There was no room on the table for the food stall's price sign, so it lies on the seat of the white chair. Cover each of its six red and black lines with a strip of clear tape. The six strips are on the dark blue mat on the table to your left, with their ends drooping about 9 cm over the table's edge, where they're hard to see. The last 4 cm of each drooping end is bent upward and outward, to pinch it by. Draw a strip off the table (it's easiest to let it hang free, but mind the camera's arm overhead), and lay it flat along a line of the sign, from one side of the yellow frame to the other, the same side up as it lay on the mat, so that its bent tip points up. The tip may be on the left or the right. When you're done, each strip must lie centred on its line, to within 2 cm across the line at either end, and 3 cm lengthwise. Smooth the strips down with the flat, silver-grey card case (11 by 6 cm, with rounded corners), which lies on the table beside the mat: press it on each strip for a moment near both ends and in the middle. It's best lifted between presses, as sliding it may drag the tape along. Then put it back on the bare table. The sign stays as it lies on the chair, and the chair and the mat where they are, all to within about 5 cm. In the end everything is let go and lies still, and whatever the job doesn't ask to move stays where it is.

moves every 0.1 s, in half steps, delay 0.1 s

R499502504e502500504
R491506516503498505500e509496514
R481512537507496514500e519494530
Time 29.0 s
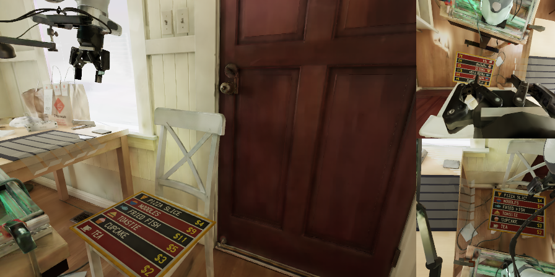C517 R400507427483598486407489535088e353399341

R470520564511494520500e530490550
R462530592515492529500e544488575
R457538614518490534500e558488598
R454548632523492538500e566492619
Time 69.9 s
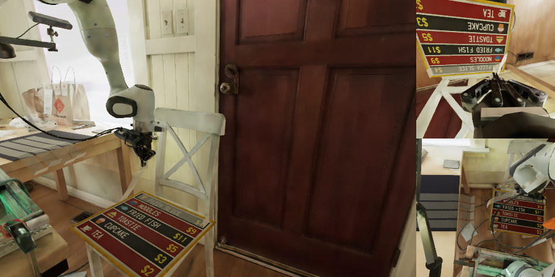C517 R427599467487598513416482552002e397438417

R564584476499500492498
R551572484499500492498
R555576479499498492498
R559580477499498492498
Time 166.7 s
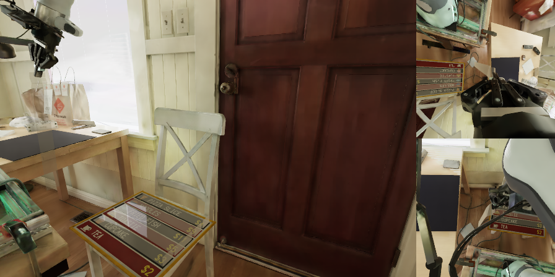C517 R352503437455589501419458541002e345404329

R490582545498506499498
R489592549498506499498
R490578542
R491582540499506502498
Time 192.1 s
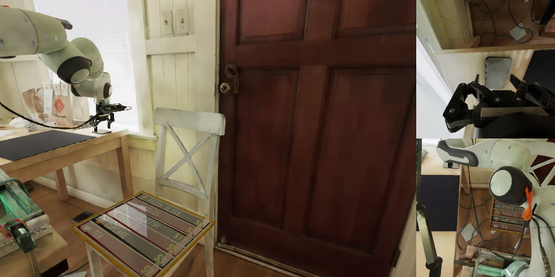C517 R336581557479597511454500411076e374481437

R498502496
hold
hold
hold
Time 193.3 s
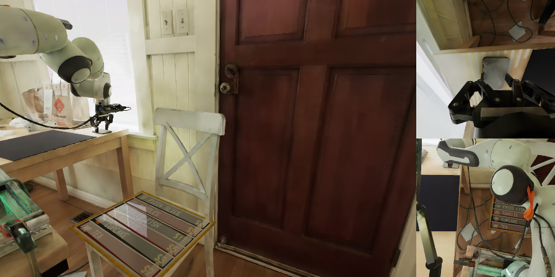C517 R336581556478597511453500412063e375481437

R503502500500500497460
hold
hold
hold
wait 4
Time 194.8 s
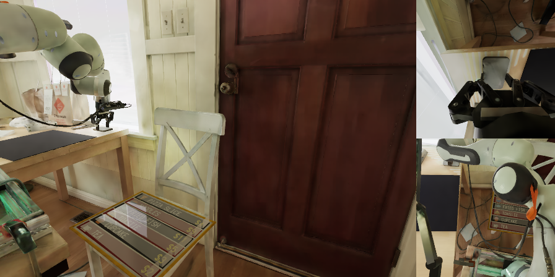C517 R340575556480597512452502412063e379475436

R578452441
R574458437498498506490
R567460439500496506490
R537466455502496507490
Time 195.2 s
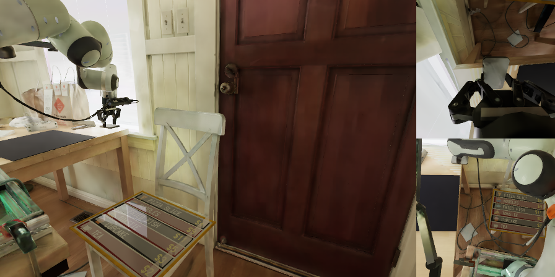C517 R355570549481598510451499413063e389467432

R534464458505494507490
R534462461506494505490
R537462463506492505490
R536460468506492505490
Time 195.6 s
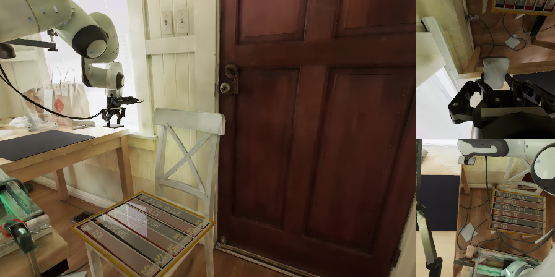C517 R363569542481598509450498413063e397461427

R529462475506492505490
R519464485506492505490
R509466489508494507490
R501466496508494507490
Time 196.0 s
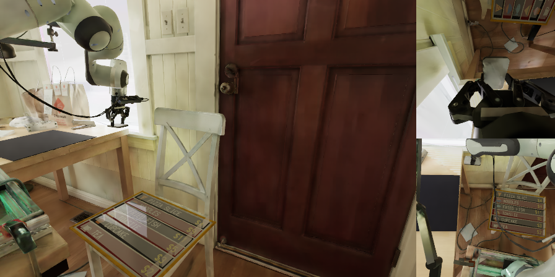C517 R371567537481598508451498413063e403457423

R498468499508494507490
R497468500508492507490
R497468503509492505490
R496466505509494505490
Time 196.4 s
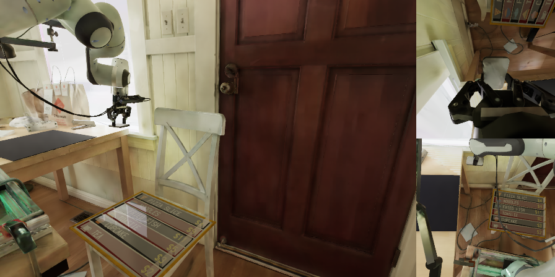C517 R373566535481598508451498413063e405455421

R496466507509494505490
R492468509508494507490
R487470512508494507490
R483472514508492507490
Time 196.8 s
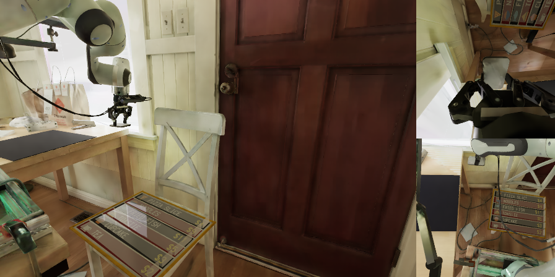C517 R375566534482598508450498413063e406454420

R481472515508492507490
R481472515508494507490
R483472517508494507490
R485476514508496507490
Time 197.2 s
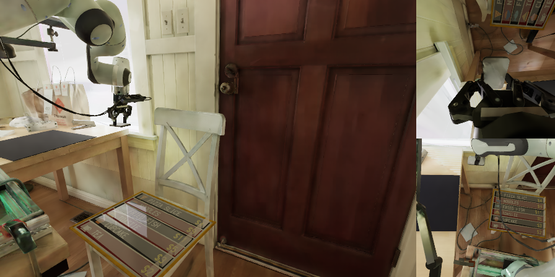C517 R374564535481598509452499412063e406454420

R491484508505496504490
R495492503
hold
hold
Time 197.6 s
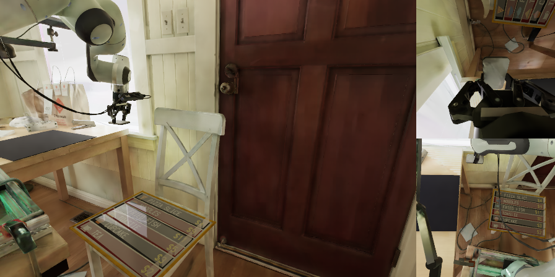C517 R373562536479597511454500411063e406454419

R495508496500500503490e500502500
R488528487500498506490e503508500
R478560473501494511490e507516501
R467598456503492518490e511528502
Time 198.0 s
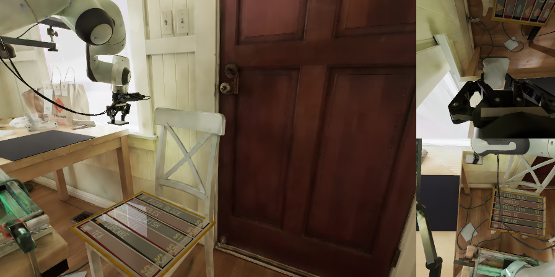C517 R370566533475596511455499411063e407455419

R459630438504492522490e517542502
R455658418506494527490e521554503
R453674398509496529490e526564501
R460684378510500528490e527570500
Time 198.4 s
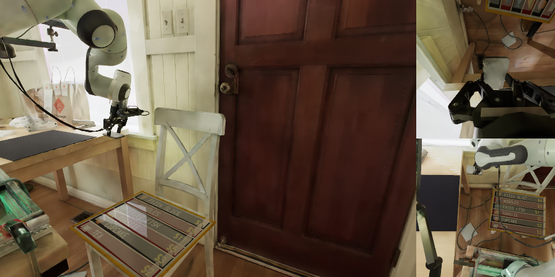C517 R366584523464592513458496409063e409459419

R473688357510506522490e528572495
R489686336508510515490e527574494
R504678315506512505490e526574491
R518666296504514495490e523570488
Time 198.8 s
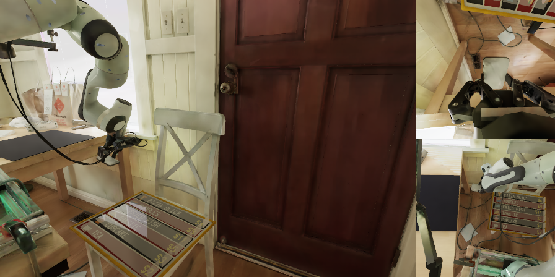C517 R367613498457588519453496412063e413468418

R527650283499512489490e522568487
R534628275494510482490e518564489
R536606279493506478490e515558489
R532582292490502475490e511552491
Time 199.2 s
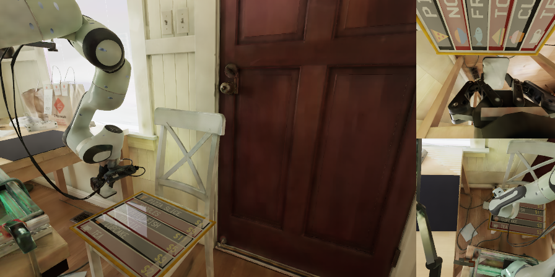C517 R377635462468593520445499417063e417477415

R523558321488498477490e507546492
R510540360490496484490e504538495
R497526410492494491490e501528498
R484516457497494497490e497522500
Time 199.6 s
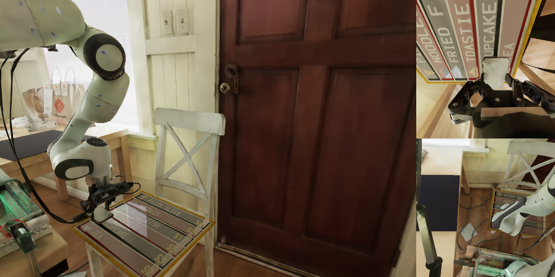C517 R385642436481597514444501417063e419481414

R477512490
R471510509502496504490
R471510512502496504490
R471512512502496504490
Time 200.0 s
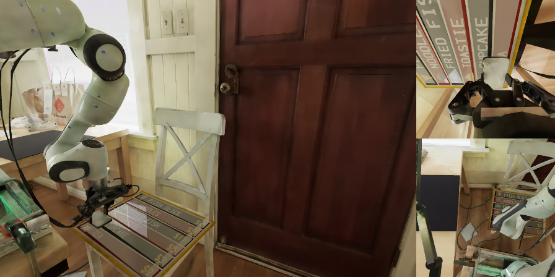C517 R385642433482598513444501417063e419482414

R470512511502496504490
R472512510502496504490
R478510510
R488510508
R496508507
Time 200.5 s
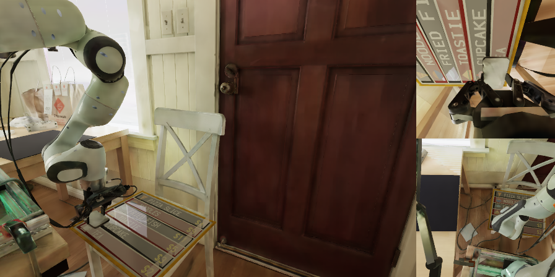C517 R381643434480597513445500416063e419483414

R502506507
R502502504
hold
hold
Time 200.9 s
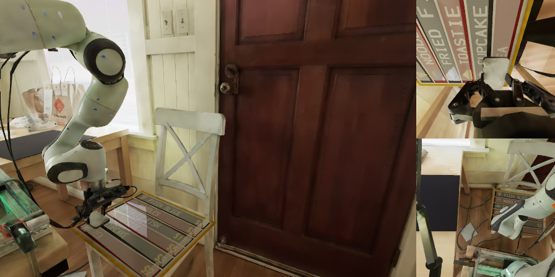C517 R382644435481597513445501416063e418484414

R500504497
R500510497
R500516497
R501522496
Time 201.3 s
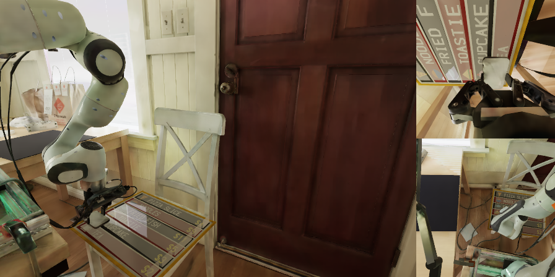C517 R381644435480597514445501416063e418485414

R501524496
R504518495
R504518495
R504518495
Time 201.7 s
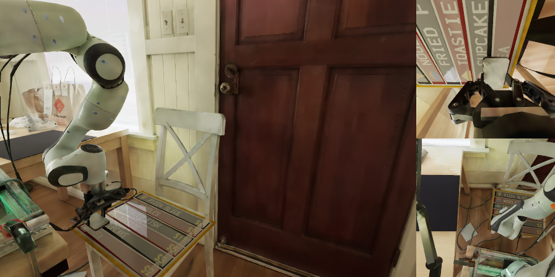C517 R381647435480597514445501416063e418487414

R504518495
R502520494
R504520493
R504520493
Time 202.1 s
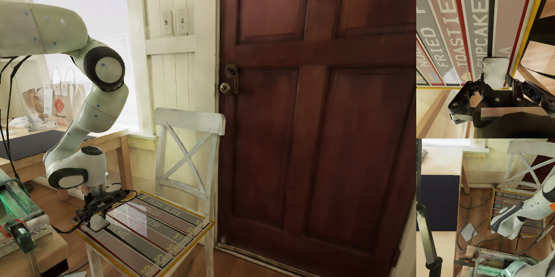C517 R381649435480597514445501416063e418490414

R502520494
R504520495
R504520495
R502522494
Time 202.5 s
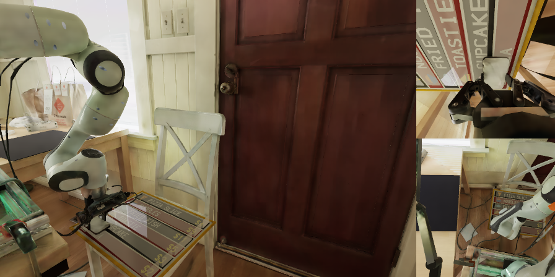C517 R381651435480597514445501417063e418492414

R502522494
R500500500500500500490
hold
R500498500
hold
R501504496
R504510493499498502490
R504510493
R504508493
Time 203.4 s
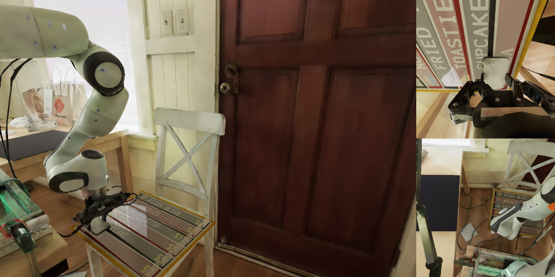C517 R381652435480597514445501416063e418492414

R504508493
R504508493
R504488493
R504466493
R520462517
R536458541
R531462538
R536474550
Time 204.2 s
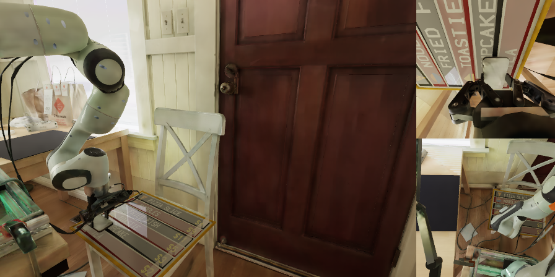C517 R385649440481597515446503416063e418489414

R541488557495502503490
R531502543495502503490
R522510530493504502490
R509514511493504502490
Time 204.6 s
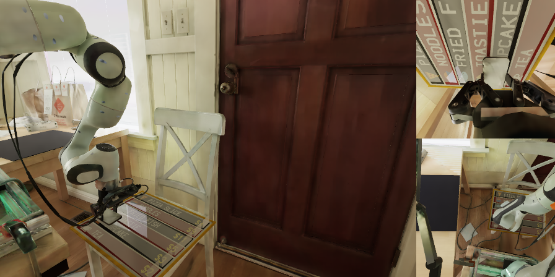C517 R390649447480597516447503415063e417486415

R500518500493504502490
R498520493494504500490
R499522492494506500490
R501524490494506500490
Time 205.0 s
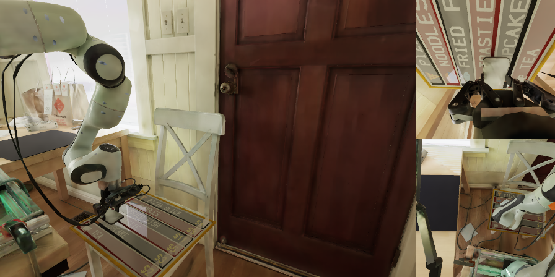C517 R390650448480597515447502415063e417488415

R504524493494506500490
R504518493494504500490
R502512494494504500490
R502510494494504500490
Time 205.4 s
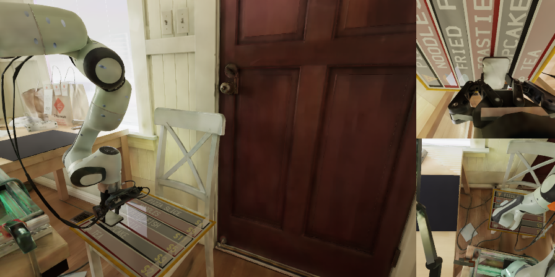C517 R390652448480597515447502415063e416489415

R502510494494504500490
R502510494494504500490
R502510494494504500490
R504488495494504500490
R504468495494504500490
R520462517
R532458539
R542466555
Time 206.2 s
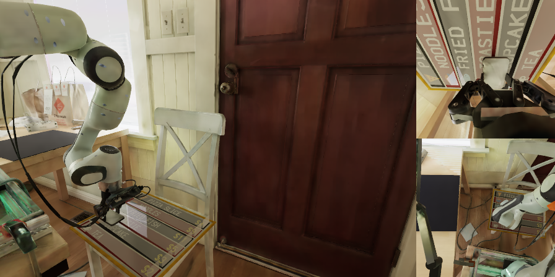C517 R391651450480597515446502416063e416488416

R549480566
R536494550
R523506528
R510514506
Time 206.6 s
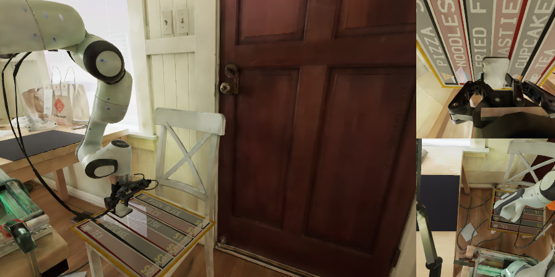C517 R397649460480597515447502415063e415485417

R504518495
R501522493
R501522493
R501520493
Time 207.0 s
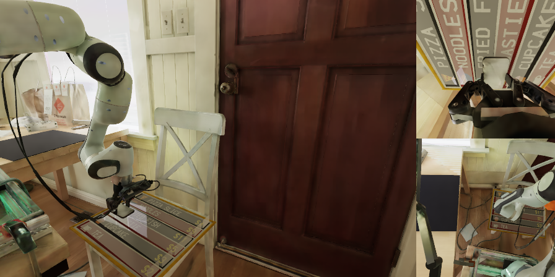C517 R397651460480597514447501416063e414487418

R501520496
R501514496
R503510497
R503510497
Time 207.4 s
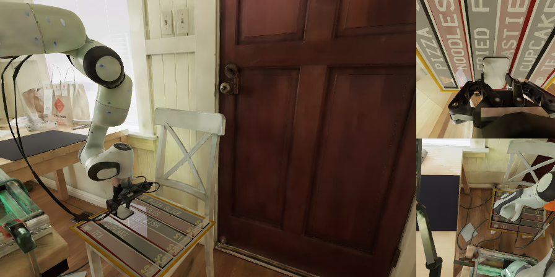C517 R398652460480597514446501416063e414487418

R501510496
R501510496
R501510496
R503488497
R503466497
R508462507495502503490
R514456515492502503490
R515466519489502506490
R519478521486502507490
R517492514488504505490
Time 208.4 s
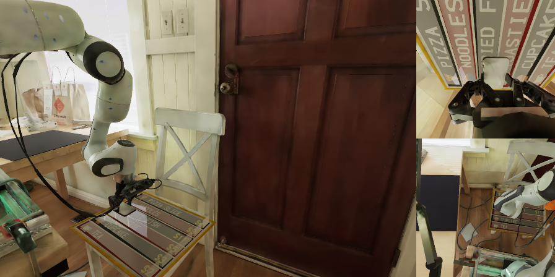C517 R399649463478597512447498415063e413485419

R515504507489504504490
R508510499492504503490
R504514495493504502490
R502518494496504502490
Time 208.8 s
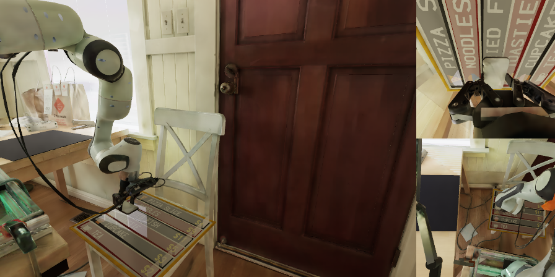C517 R401650465477597509447495415063e412485420

R501520493
R500520494
R501520496
R501514496
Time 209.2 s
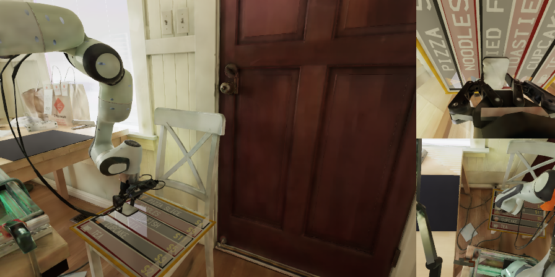C517 R401653464476597509446495416063e412487420

R503508497
R503508497
R503508497
R503508497
R503508497
R503508497
R503508497
R503486497
R503466497
R519460521
R533456544
R544466562
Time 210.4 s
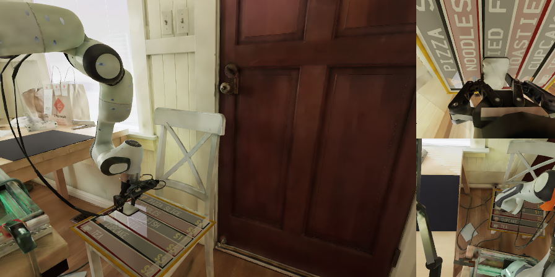C517 R403651467477597509446495416063e412487420

R550480573
R539496553
R525510532
R509520511
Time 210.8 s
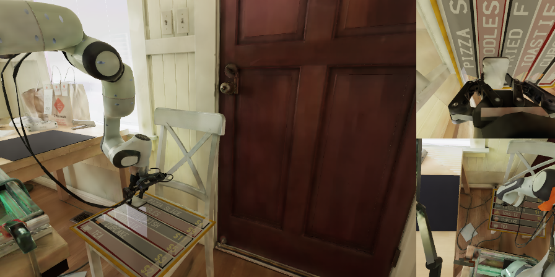C517 R409649477476597509447495416063e410486421

R503526500
R501526496
R501522496
R503518497
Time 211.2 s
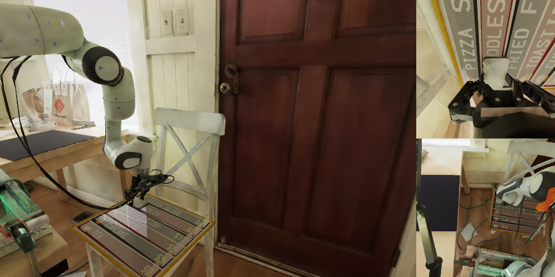C517 R409653477476597509446494416063e409489421

R503516497
R504512498
R504510498
R504510498
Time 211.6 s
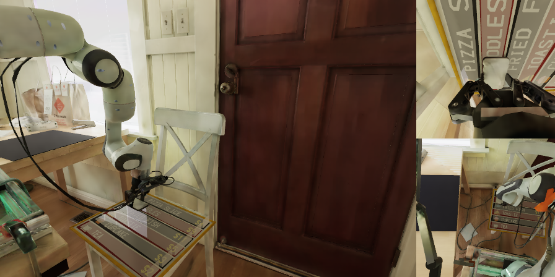C517 R409653477476597508446494416063e409490421

R504510498
R504510498
R503510497
R504488498
R504466498
R517462520
R530458539
R538468554
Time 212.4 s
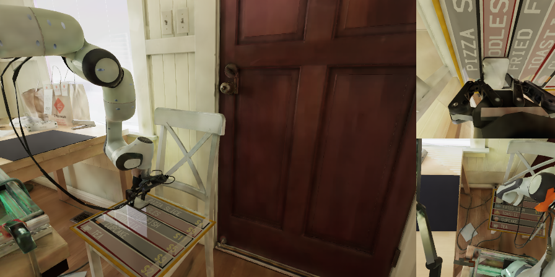C517 R411652479477597509446495416063e409490421

R544482562
R536498544
R523512528
R511524509
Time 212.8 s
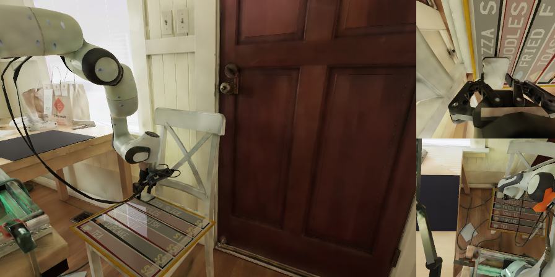C517 R416649488476597509446494416063e408491422

R504530498
R503528497
R503524497
R504520498
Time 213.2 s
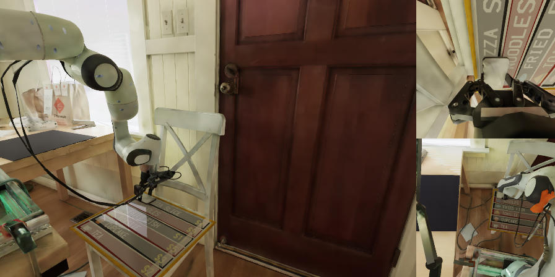C517 R416653488476597509446494416063e407494422

R506518500
R506512500
R506510500
R504510498
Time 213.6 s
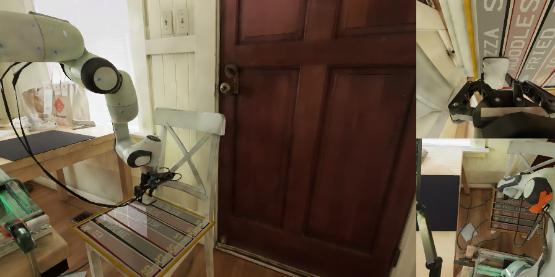C517 R416654488476597508446494416063e406496422

R503510497
R503510497
R503510497
R503488497
R504468498
R530462481
R553460464
R562462450
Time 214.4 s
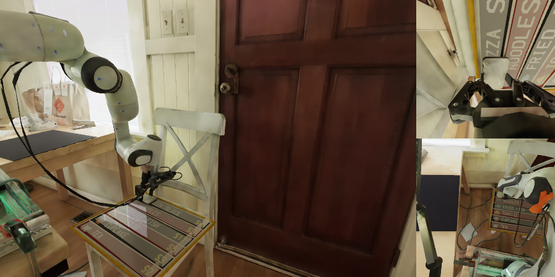C517 R419652488477597509446495416063e408495421

R571468437
R573472431
R563476433
R563478433496496505490
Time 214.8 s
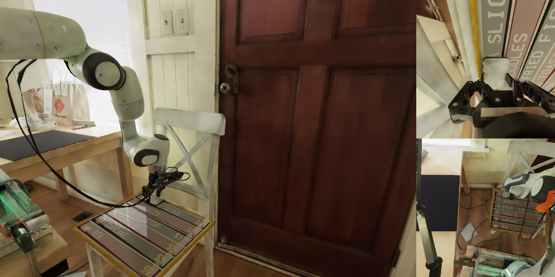C517 R431651481478597509444495417063e413493418

R563478433497496503490
R557478441497496503490
R557480444497496503490
R552484447497496503490
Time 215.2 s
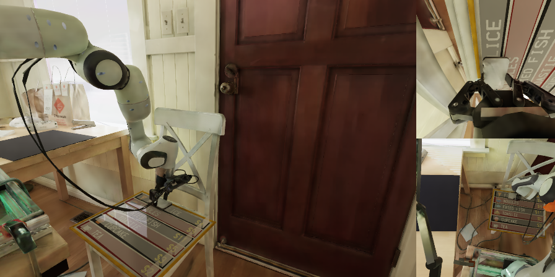C517 R441651474478597509444495418063e418493413

R549486453497496503490
R543488460499496504490
R531488471
R520494480e507496492
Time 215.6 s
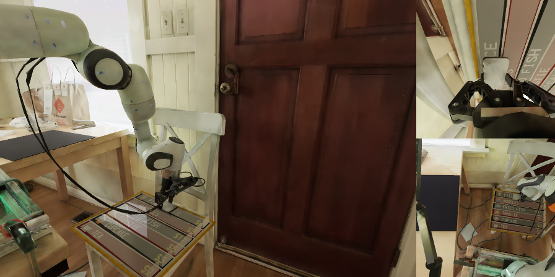C517 R448651468477597508444494417063e421493410

R510502485e501502498
R504510490
R501516493
R501518496
